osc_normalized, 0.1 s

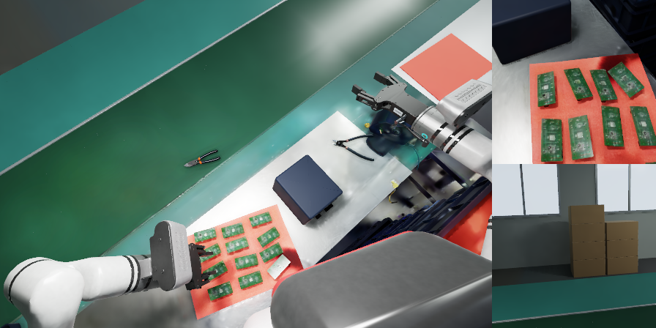R 421 -332 239, 94 23 -25, 24 -97 -2, 64. L 185 138 104, -6 -51 -86, -99 12 0, 36. Camera 134 66 734, 36 -13 -92, -33 -94 0

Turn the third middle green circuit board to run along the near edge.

[0.000, 0.000, 0.000, 0.000, 0.000, 0.000, -1.00, -0.009, -0.023, -0.017, 0.000, 0.000, 0.000, -0.08]
